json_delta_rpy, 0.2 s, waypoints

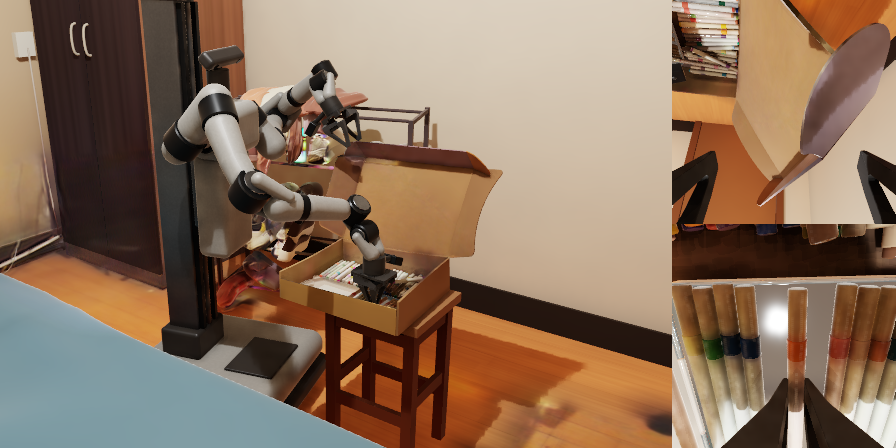R 448 -99 21, 0 3 -100, 96 -29 -1, 9. L 279 236 358, 57 -3 -82, 4 100 -1, 89. Camera 894 -1666 829, -31 89 -34, 94 33 0

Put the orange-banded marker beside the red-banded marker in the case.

{"right": {"position": {"x": -2.6, "y": -6.3, "z": 5.4}, "rotation": {"roll": 0.0, "pitch": 0.1, "yaw": 0.0}, "grip": 0.01}}
